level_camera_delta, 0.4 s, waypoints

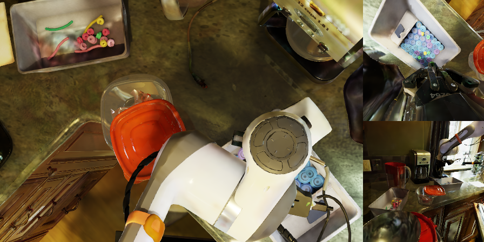R 31 876 0, -1 100 -1, -98 0 20, 14. Camera 999, -15 99 5, 99 16 0

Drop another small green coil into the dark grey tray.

R369482585500501500486
